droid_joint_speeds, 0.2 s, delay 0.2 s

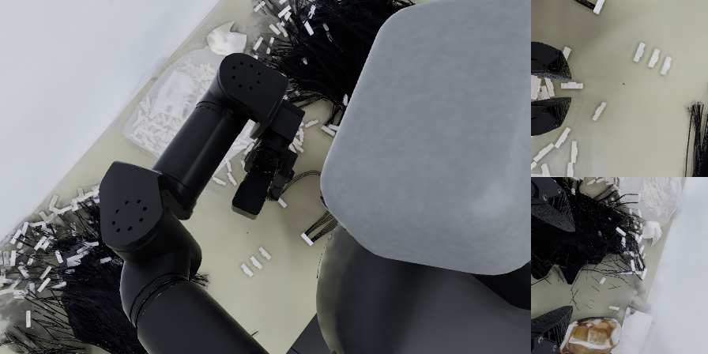R joints 27 -24 -46 -146 33 71 97, 264 -447 245, 52 20 -83, 37 -93 0, 92. L joints -63 1 -100 -72 -42 -86 -76, 230 25 28, -6 30 -95, 97 24 1, 20. Camera 145 116 937, 11 -13 -99, -78 -62 0

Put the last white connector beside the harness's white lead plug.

[0.00, 0.00, 0.00, 0.00, 0.00, 0.00, 0.00, 0.00, -0.01, -0.02, -0.02, 0.01, -0.08, 0.02, 0.09, 1.00]
